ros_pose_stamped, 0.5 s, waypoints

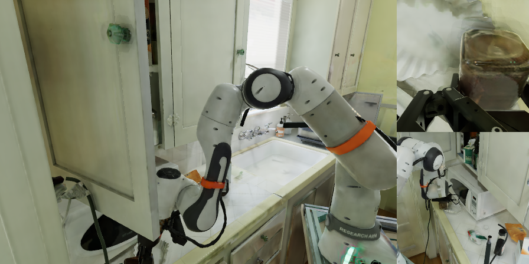R 608 205 47, 27 17 -95, -54 84 0, 68. Camera 251 682 684, 30 -91 -30, -95 -31 0
pose: {position: {x: 0.6079, y: 0.2054, z: 0.0471}, orientation: {x: -0.279, y: 0.946, z: 0.045, w: 0.158}}
gripper: {position: 0.0682}

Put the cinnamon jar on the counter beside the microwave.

pose: {position: {x: 0.6103, y: 0.2080, z: 0.0381}, orientation: {x: -0.277, y: 0.946, z: 0.047, w: 0.164}}
gripper: {position: 0.0285}
